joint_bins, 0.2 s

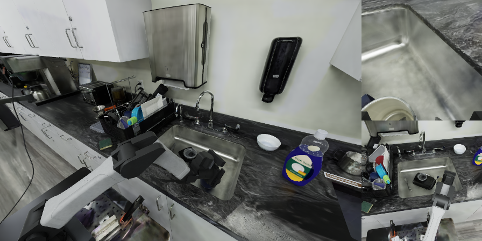R joints -30 157 99 25 0 0, 540 -310 84, 72 -42 -55, -50 -87 0, 45. Camera 73 -404 721, 72 46 -52, 52 -85 -3

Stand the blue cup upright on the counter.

128 128 129 127 128 128 157
